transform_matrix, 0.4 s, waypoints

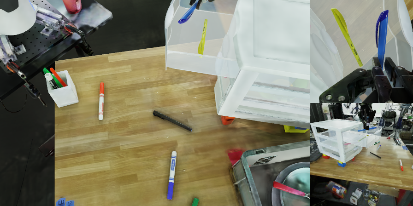R 572 287 310, -13 -3 -99, -98 -14 13, 10. Camera 860 -186 777, -32 35 -88, 73 68 1
matrix: 0.139 -0.982 -0.127 0.572 -0.990 -0.137 -0.025 0.287 0.008 0.129 -0.992 0.310; gripper: 0.010

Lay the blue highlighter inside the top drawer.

matrix: 0.137 -0.984 -0.115 0.573 -0.991 -0.135 -0.020 0.286 0.005 0.116 -0.993 0.247; gripper: 0.000
